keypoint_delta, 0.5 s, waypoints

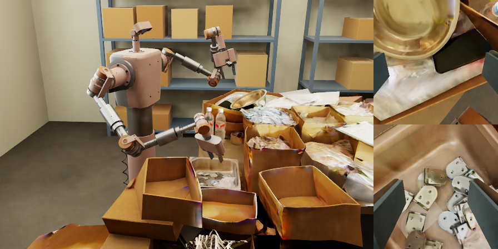R 152 749 1548, 32 87 37, 75 0 -66, 51. L 275 448 2166, 27 96 -8, -87 21 -44, 78. Camera 868, 0 34 94, 100 0 0

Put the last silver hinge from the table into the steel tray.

R465428455506500495498500501 L500500500
